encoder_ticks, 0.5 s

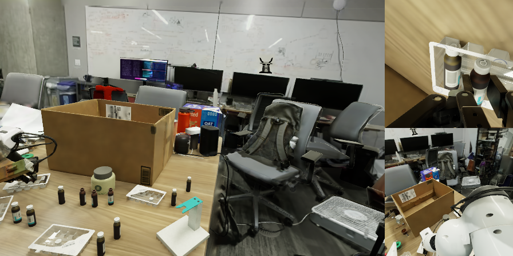R joints 70 54 -25 -123 20 199 -8, 517 366 34, 56 7 -82, -59 73 -35, 17. Camera 27 -302 449, 95 17 -27, 20 -97 9
2841,2664,1762,644,2277,4310,1961,17

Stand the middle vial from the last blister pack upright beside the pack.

2970,2598,1608,630,2183,4073,1858,0
